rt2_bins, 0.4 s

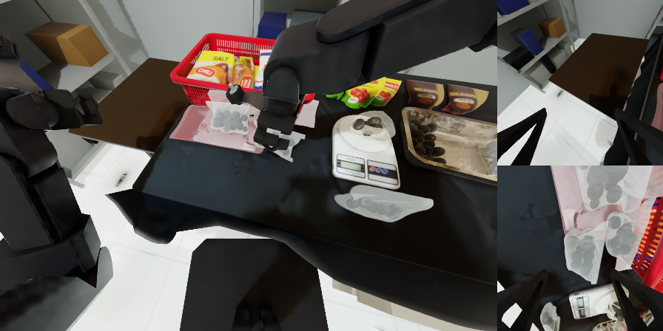R 479 -39 98, 19 -6 -98, 93 -31 20, 94. L 497 421 147, 75 38 -54, 34 -92 -18, 99. Base. Camera 217 25 380, 51 0 -86, 1 -100 0

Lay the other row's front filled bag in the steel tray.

0 131 128 127 128 125 128 13 128 128 128 128 128 128 3 128 128 128
